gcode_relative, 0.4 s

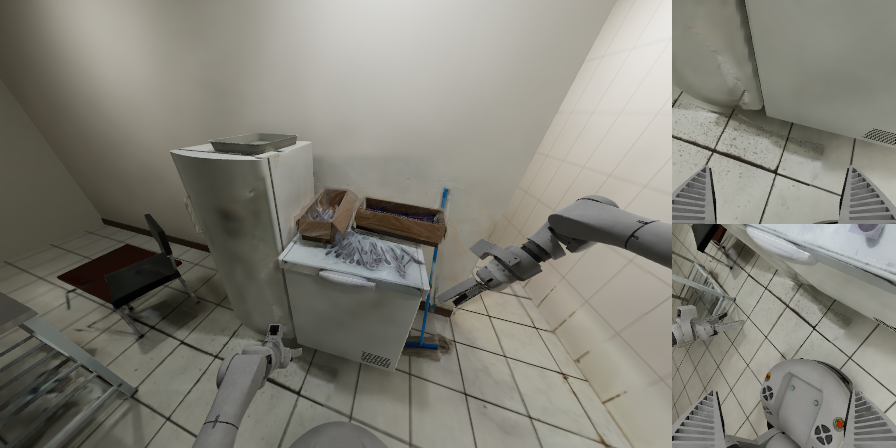R 437 -336 154, 0 62 -79, 34 -74 -58, 119. L 445 224 -177, 50 0 -87, 0 -100 0, 119. Base. Camera 58 25 663, 86 -1 -52, 0 -100 1

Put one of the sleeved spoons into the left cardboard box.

T2 G91 G1 X0.0 Y0.0 Z0.0 A0.0 B0.0 C0.0 S119.2
M100 (base) 19.0 -8.6 1.7
